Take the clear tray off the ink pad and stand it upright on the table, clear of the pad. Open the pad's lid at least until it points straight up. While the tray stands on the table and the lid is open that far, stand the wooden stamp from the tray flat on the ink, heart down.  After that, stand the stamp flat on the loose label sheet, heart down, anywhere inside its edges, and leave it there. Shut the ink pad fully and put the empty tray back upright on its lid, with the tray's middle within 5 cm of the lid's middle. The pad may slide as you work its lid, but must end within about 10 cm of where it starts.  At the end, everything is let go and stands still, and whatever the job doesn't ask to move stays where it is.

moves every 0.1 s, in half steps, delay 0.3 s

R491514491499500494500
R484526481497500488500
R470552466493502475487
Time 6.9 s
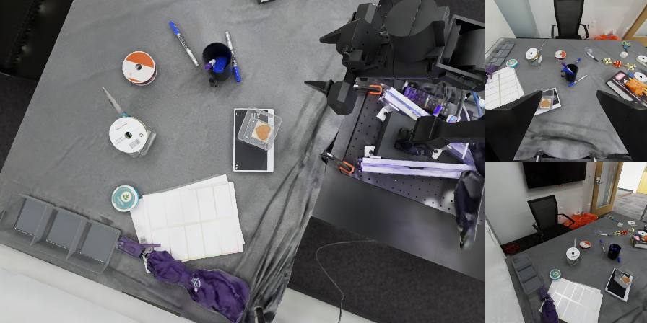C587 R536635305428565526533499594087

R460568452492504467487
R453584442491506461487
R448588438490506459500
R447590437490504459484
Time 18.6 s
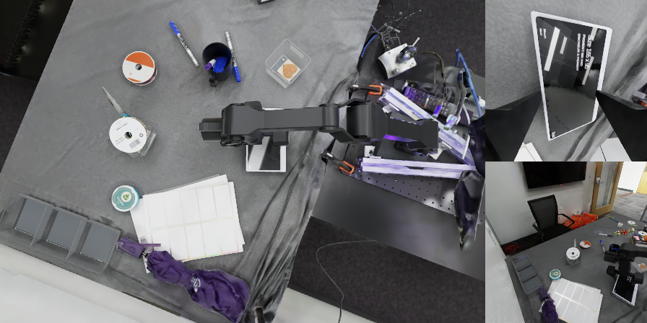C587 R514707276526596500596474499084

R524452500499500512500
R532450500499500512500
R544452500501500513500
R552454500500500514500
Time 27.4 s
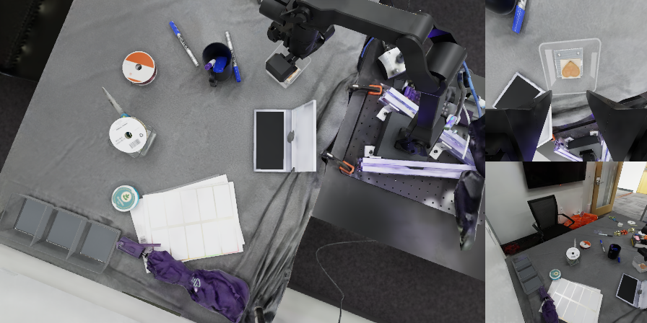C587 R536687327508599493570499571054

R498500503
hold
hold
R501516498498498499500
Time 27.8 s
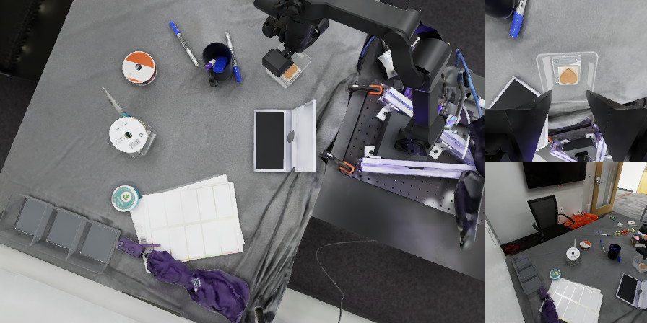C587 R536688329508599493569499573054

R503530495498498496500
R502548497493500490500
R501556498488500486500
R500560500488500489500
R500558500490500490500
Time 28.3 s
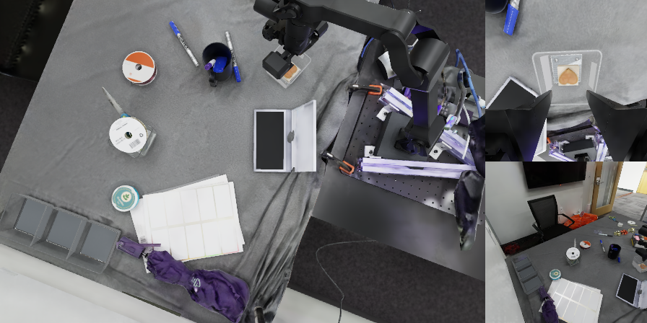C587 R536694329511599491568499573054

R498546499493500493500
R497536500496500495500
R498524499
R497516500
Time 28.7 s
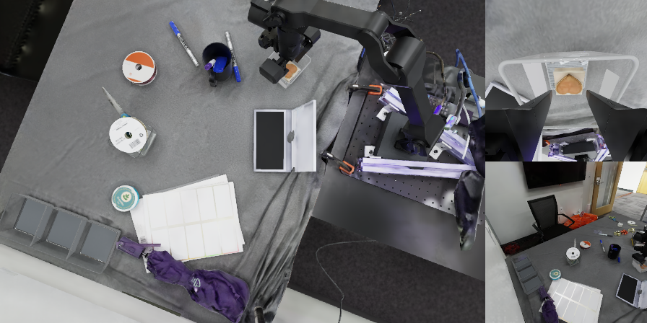C587 R537705329520597484568499573054

R499510502
R500508500
R500506500500500500496
hold
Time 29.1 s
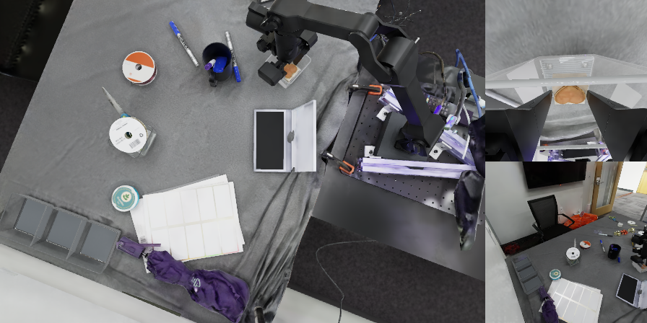C587 R536709329520597483568498573054

R498500499499500502484
R498500499499500502487
R500502500500500500489
R500500500500500500491
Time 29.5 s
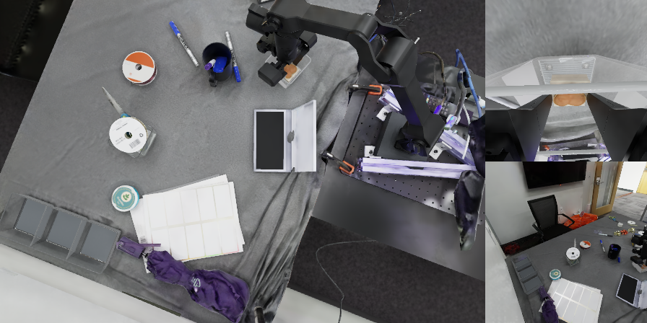C587 R537710328521596483568499573050

R499500502500500500491
R500500500500500500491
hold
hold
hold
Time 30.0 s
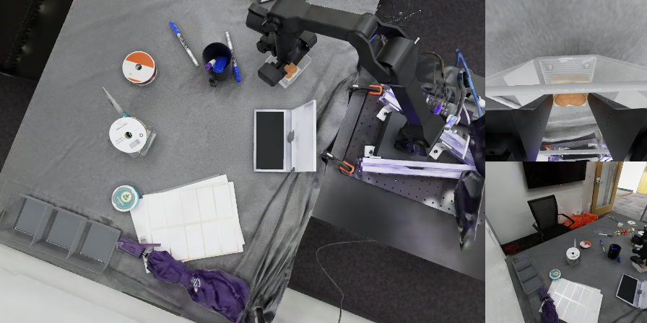C587 R536709328520596482568499573048

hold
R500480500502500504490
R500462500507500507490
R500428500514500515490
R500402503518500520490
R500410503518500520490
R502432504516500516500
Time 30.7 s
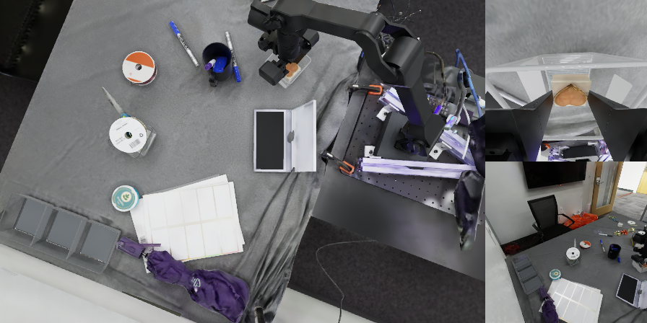C587 R537703328515598487568499573047

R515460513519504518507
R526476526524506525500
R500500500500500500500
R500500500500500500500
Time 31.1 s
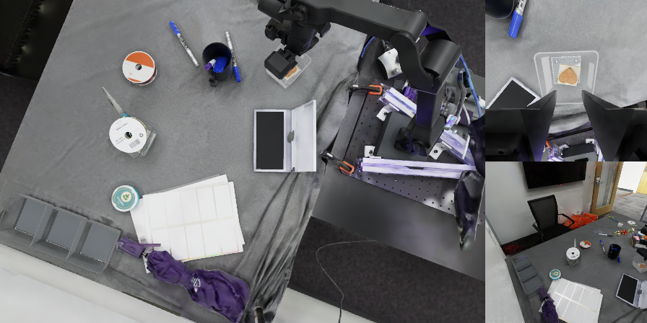C587 R537688329502600499569499573037

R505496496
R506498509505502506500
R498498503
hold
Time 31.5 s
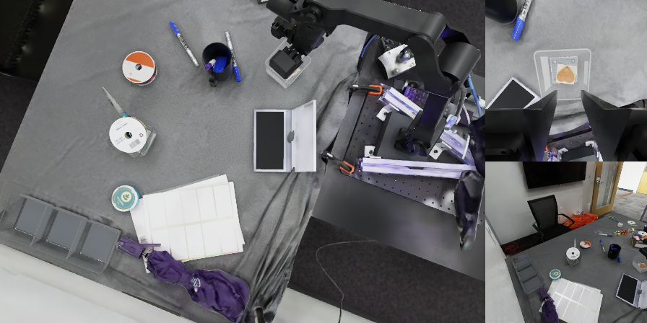C587 R539688332497600504570500571037

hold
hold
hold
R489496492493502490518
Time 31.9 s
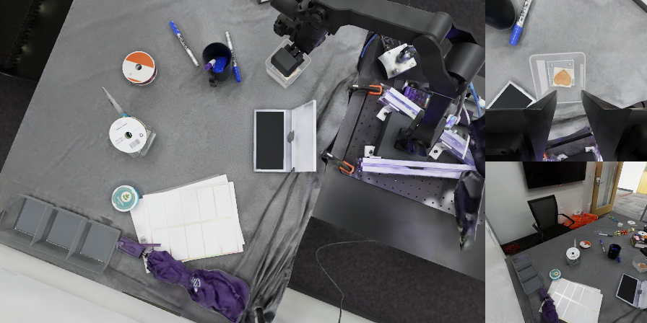C587 R539688332498600504570499571037

R479494485487504481518
R485506487488502479517
R498522496491502481505
R500534503495502487505
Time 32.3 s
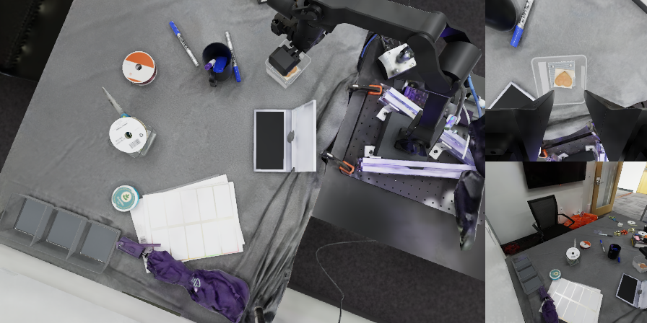C587 R537687330504600500570497571058

R502538501497500488500
R500544500497500488500
R499548502495500487500
R500550500492502487493
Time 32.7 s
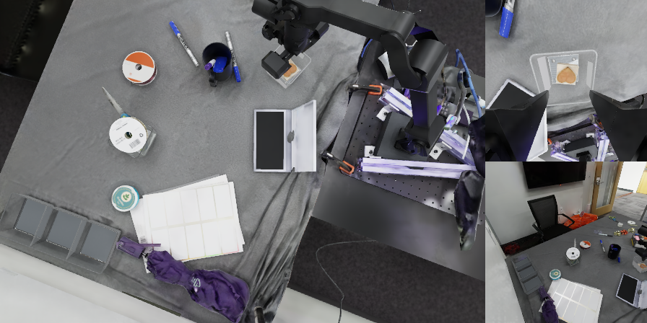C587 R537693330514599494571494570064

R500552500491502489493
R498544499493500493500
R499536502495500497500
R499524502
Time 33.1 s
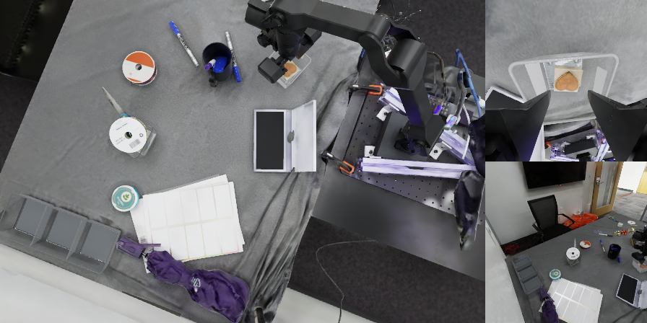C587 R537703330523597490570491570054

R499516502
R498510499497500505495
R498510499494500505495
R498508499493500507500
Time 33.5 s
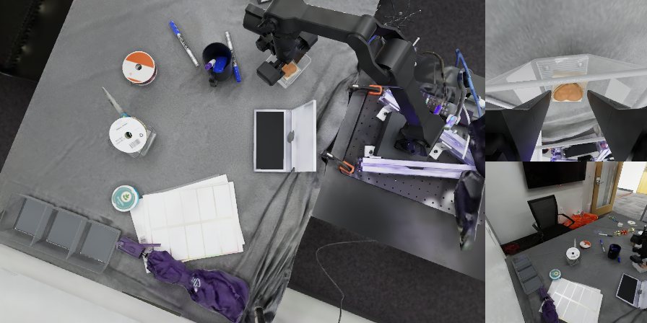C587 R536708330524596488571491570057

R498504499493500507500
R498504499495500504485
R498502499499500502485
R500502500500500500487
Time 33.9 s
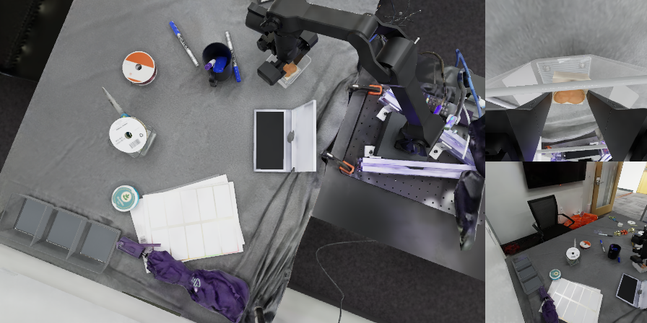C587 R537709329520597483571497570053

R501502498500500500489
R500502500500498500490
R500504500498500499490
R500500500
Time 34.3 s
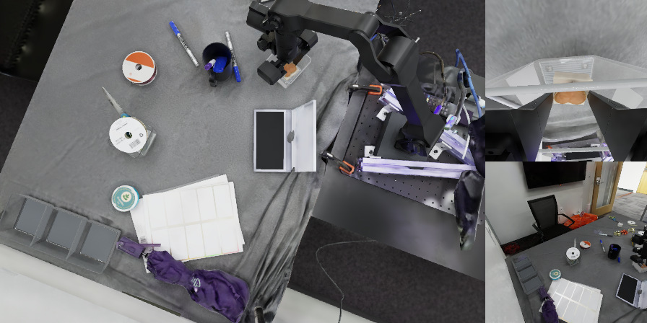C587 R536709329519597482571499570049

hold
hold
hold
hold
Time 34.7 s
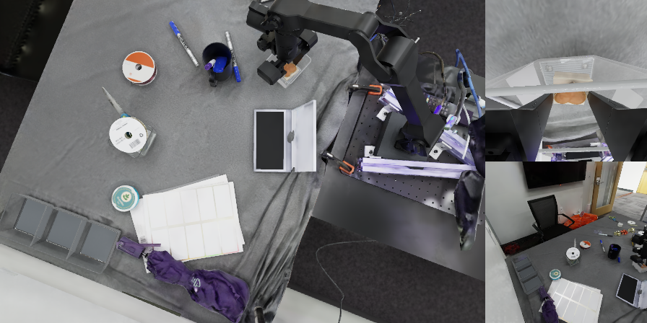C587 R536709329519597482571499570049

R500480500505500503490
R500460500509500509490
R500424500514500515490
R498398499519500518490
R500406503519500518490
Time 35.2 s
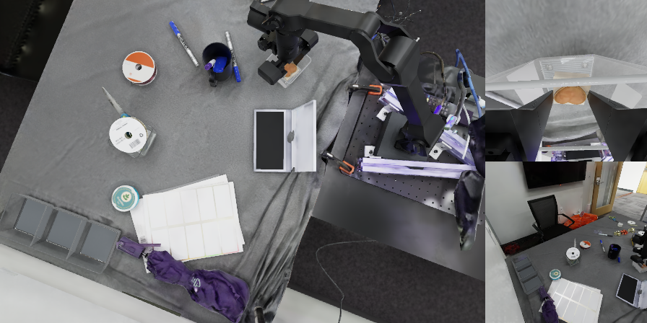C587 R537706329517597484571499571049

R502424504517500517490
R515454513519502518490
R523472526524506525490
R539482542534508534490
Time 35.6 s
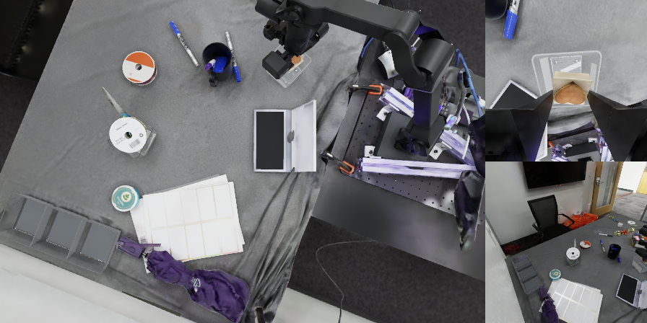C587 R536689329505600496571499570049

R549480552543510543490
R554490556546512545490
R556500555549512545490
R558522549551510542490
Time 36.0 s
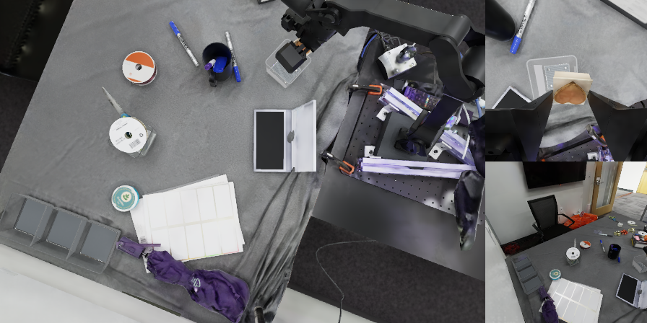C587 R544685337483597519575500566049

R562536547553510540490
R562552544552510537490
R564564541553510536490
R552560530545510530490
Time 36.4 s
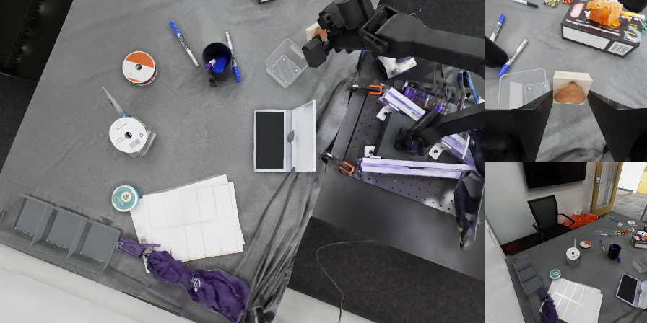C587 R556690347460576551580501561049

R540548523537506524490
R517538514524502517490
R507536505516500512490
R498526499510500507490
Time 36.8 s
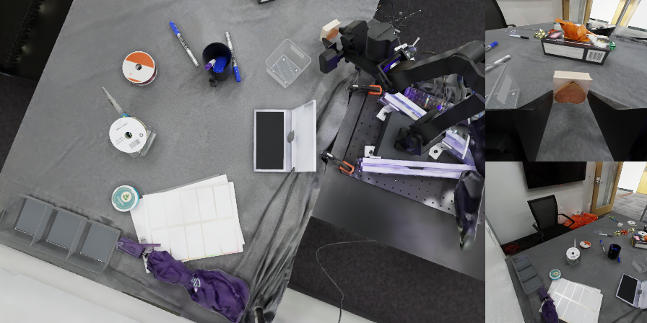C587 R566703354452547574584500555049

R500518500507500505490
R499506502
R498498503
R496498502
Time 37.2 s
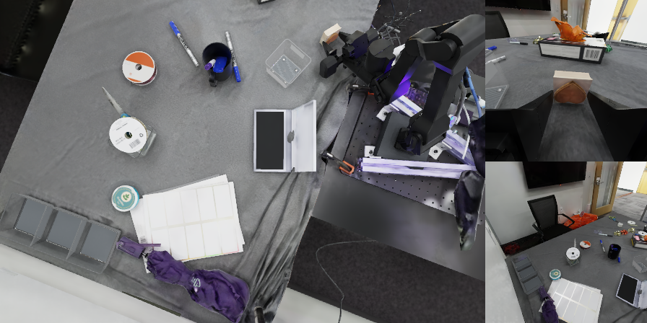C587 R567709354449538577583500555049

hold
R497496500
hold
R499498502500500500519
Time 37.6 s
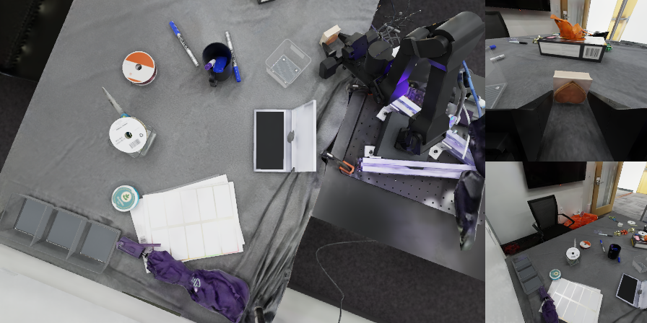C587 R567709355449538577584500555049

R499498502500500500519
R500500500500500500514
hold
hold
hold
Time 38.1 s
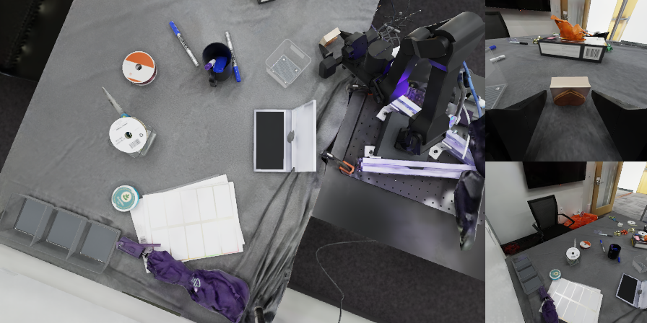C587 R567709355449538577583500555067

hold
R499500502487500491500
R499502502472500480500
R499506502458500473500
R499504502453500469500
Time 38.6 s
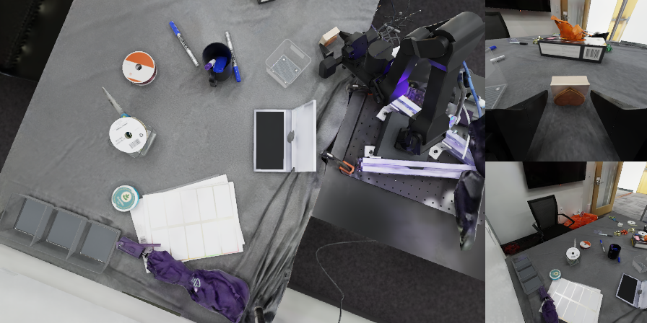C587 R567707355449539577583500555067

R500502500452500468500
R500502500453500466500
R500500500453500466500
R500500500450500467500
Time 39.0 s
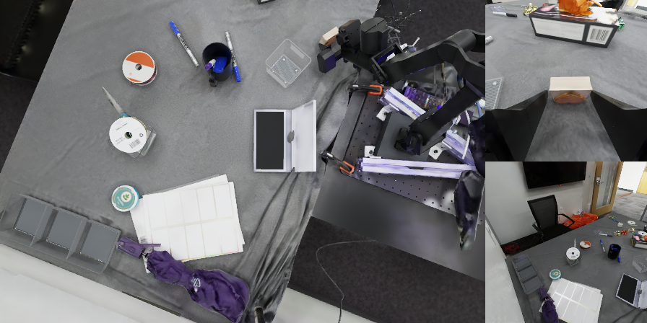C587 R567710355462571559583500555067

R502502497450500467500
R502500497450500467500
R502500497451500465500
R501500498453502466500
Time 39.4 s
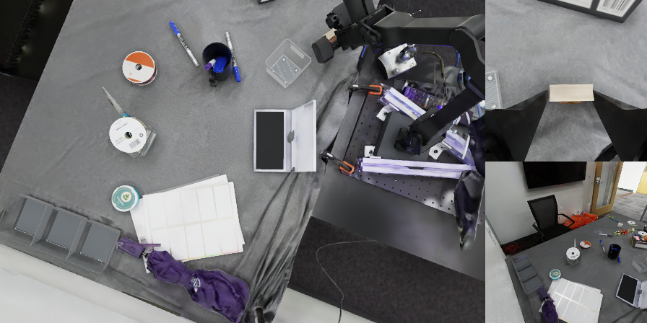C587 R567709354481594530583499556067

R504500498453500466500
R504498498452500468500
R502498497457500471500
R502498497463500476500
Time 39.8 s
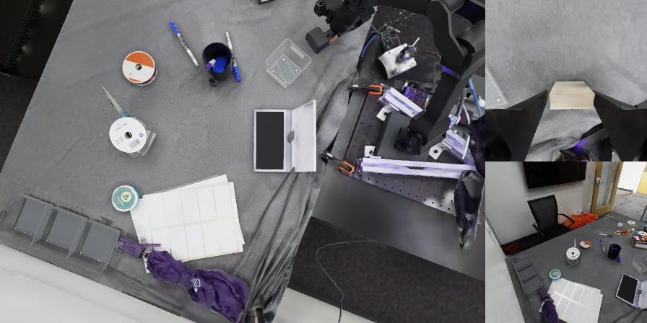C587 R567709354504600496583499556067

R501500498476500483500
R501498498484500488500
R500500500492500494500
hold
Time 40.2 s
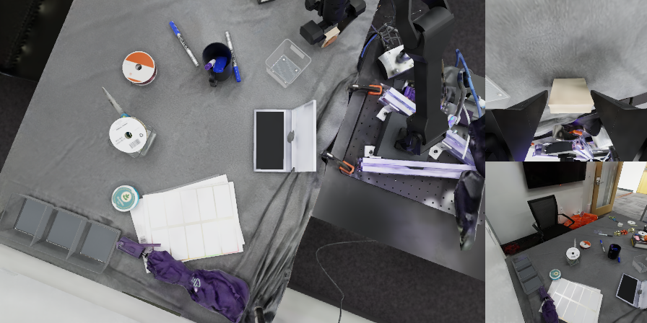C587 R568708354521594471583499556067

hold
hold
hold
R499500502500500500471
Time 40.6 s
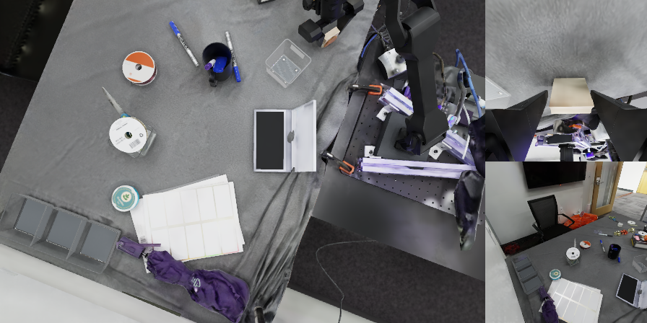C587 R567709354523592468583499556067

R500500500500500500471
R502500501500500500484
R501500498500500500491
R500500500500500500491
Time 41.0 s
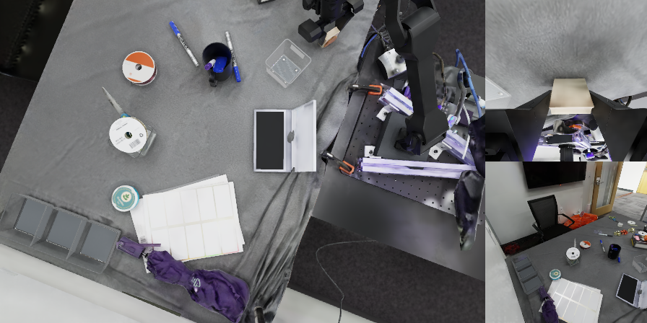C587 R567709354523592468583499556048

R501500498500500500491
R499492502513500509490
R498486503524500517490
R497490508540500526490
R495492507547500531490
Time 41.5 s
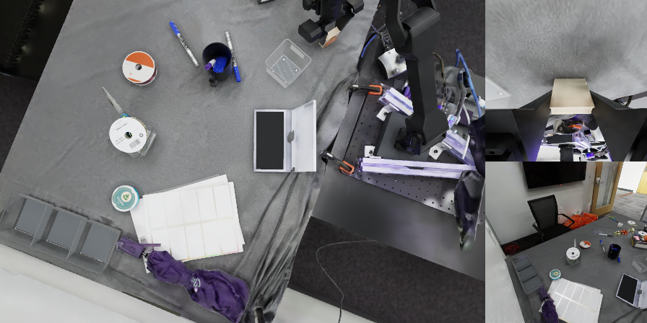C587 R568708353522593469583499556048

R494498508552500534490
R493502510553500536490
R496504509552500537490
R495502511552500537490
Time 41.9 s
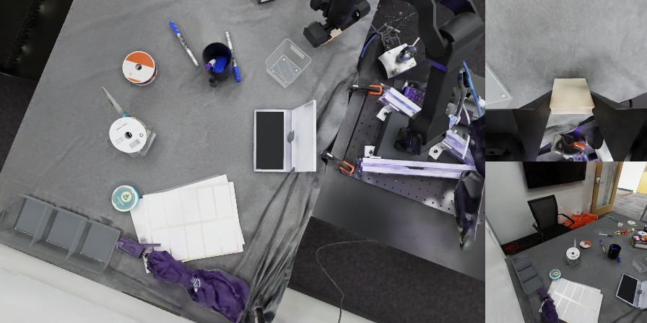C587 R567707354501600500583499556048

R494502508552500534490
R494500508552500534490
R495502507552502534490
R498502506552502537490
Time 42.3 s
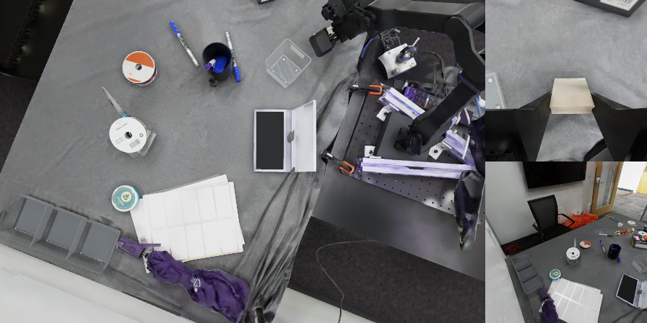C587 R566708356477591535583499555048

R499504504553500536490
R499506502552500534490
R500508500543500529490
R500508500534500524490
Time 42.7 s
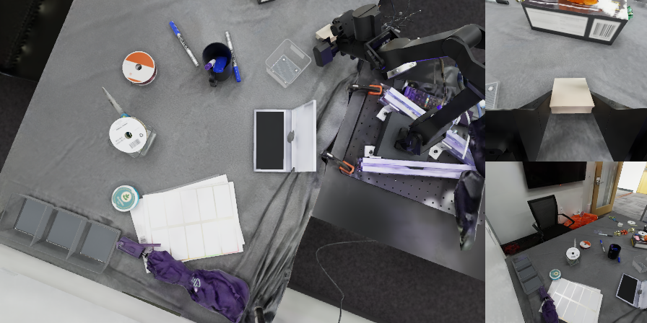C587 R565710358458564564584500555048

R500512500518500513490
R500514500507500505490
R500512500
hold
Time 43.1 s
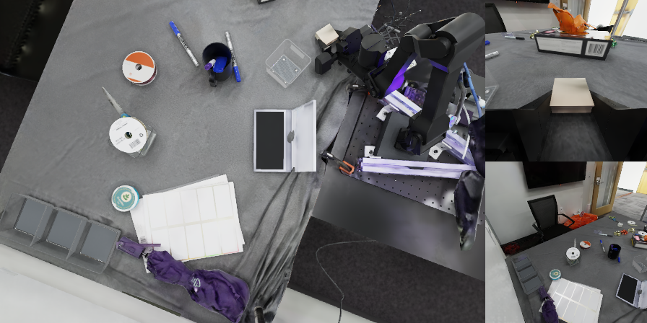C587 R564711359449538577584500555048

hold
hold
R500500500500500500520
R500500500500500500520
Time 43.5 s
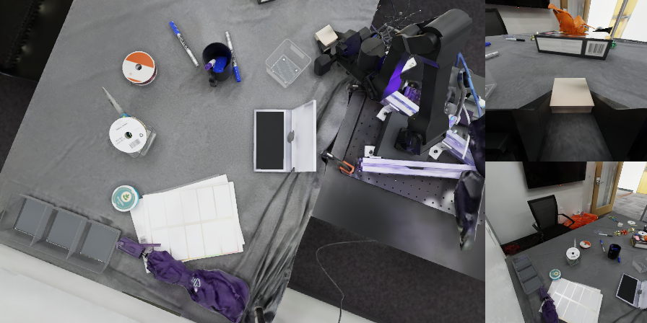C587 R564713358449539577584500555048

R500500500500500500515
hold
hold
hold
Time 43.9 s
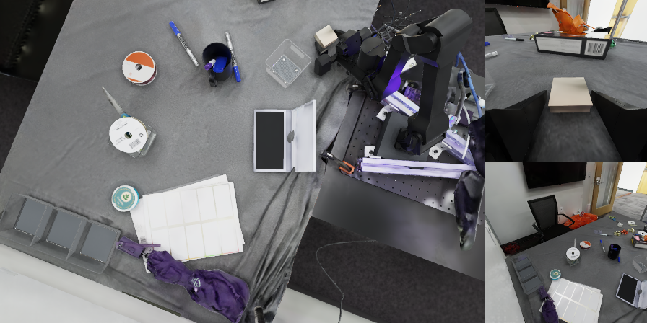C587 R565713358450539577584500555068

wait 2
R500500500487500491500
R500498500472500480500
R498500499457500471500
R500498500452500468500
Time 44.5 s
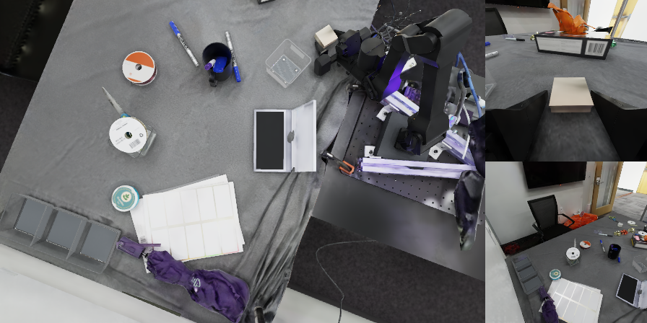C587 R564712359450540577584500555067

R501496498448500466500
R502496497450500464500
R502496497455500470500
R502496497461500475500
